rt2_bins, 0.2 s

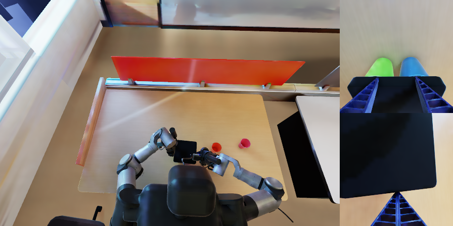R 345 -154 101, 39 43 -81, 91 -6 41, 3. L 359 24 103, -2 -14 -99, 100 -7 -1, 64. Camera 48 41 1337, 45 2 -89, 4 -100 0

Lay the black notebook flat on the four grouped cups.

0 128 127 127 128 128 128 249 128 129 128 129 128 129 96
